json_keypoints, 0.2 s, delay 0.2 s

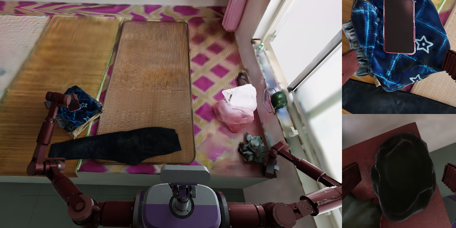R 284 -671 31, -13 -35 -93, -94 35 0, 92. L 641 738 288, 40 22 -89, 47 -88 -1, 92. Camera -2 55 1310, 50 -1 -87, 1 -100 2
{"right": {"points": [299.6, -628.6, 141.8, 336.2, -690.4, 30.6, 231.2, -651.4, 30.7]}, "left": {"points": [592.6, 711.1, 394.1, 667.4, 688.4, 287.2, 614.8, 787.3, 288.1]}}

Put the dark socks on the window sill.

{"right": {"points": [299.2, -627.9, 129.3, 335.8, -689.6, 18.0, 230.7, -650.8, 18.3]}, "left": {"points": [593.7, 708.6, 395.7, 668.4, 686.2, 288.7, 615.4, 784.8, 289.6]}}
